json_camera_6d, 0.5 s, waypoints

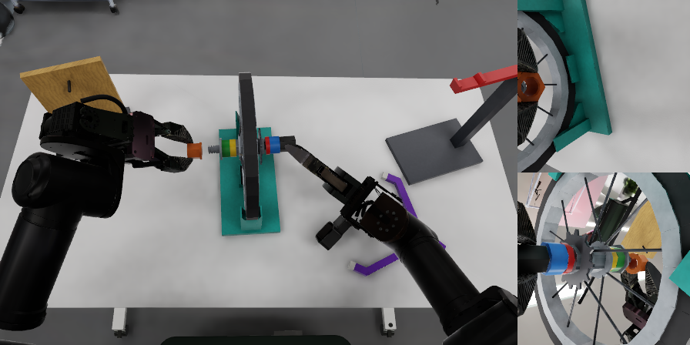R 61 -54 803, -80 -57 -17, 6 21 -98, 28. L -136 -42 783, 54 10 83, -4 -99 15, 28. Camera 861, 3 -42 -90
{"right": {"position": [0.061, -0.054, 0.803], "rotation": [-0.597, 0.792, 0.131, 0.061, 0.207, -0.976], "gripper": 0.028}, "left": {"position": [-0.136, -0.042, 0.783], "rotation": [-0.839, 0.118, 0.531, -0.043, -0.987, 0.152], "gripper": 0.028}}

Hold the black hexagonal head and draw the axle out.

{"right": {"position": [0.061, -0.054, 0.803], "rotation": [-0.586, 0.810, 0.000, 0.063, 0.045, -0.997], "gripper": 0.000}, "left": {"position": [-0.135, 0.060, 0.769], "rotation": [-0.905, -0.391, 0.170, 0.351, -0.910, -0.222], "gripper": 0.000}}
